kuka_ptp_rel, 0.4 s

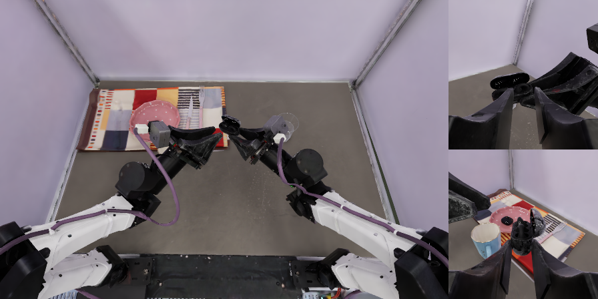R joints 33 77 33 53 -16 1, 327 -36 267, 64 76 15, 76 -65 1, 25. L joints -39 77 31 66 7 -21, 305 23 307, 66 -68 33, -76 -59 29, 28. Camera 12 -10 801, 45 1 -89, 1 -100 0

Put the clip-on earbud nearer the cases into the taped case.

R: PTP_REL {A1 -0.03, A2 0.08, A3 0.01, A4 -0.08, A5 -0.26, A6 -0.05}
R: GRIP(10.0)
L: PTP_REL {A1 0.11, A2 -0.10, A3 -0.08, A4 -0.02, A5 0.12, A6 -0.07}
L: GRIP(27.9)
